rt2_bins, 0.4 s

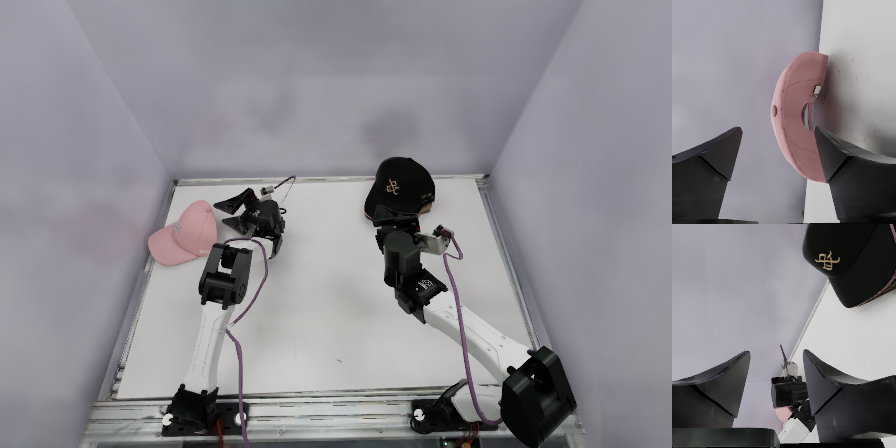R 407 -144 278, 97 -16 -17, -21 -29 -93, 60. L 570 335 90, 49 87 0, 3 -2 -100, 79. Camera -92 -18 985, 56 0 -83, -2 -100 -1

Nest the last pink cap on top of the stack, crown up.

0 128 128 128 128 128 128 83 122 152 128 127 127 130 25
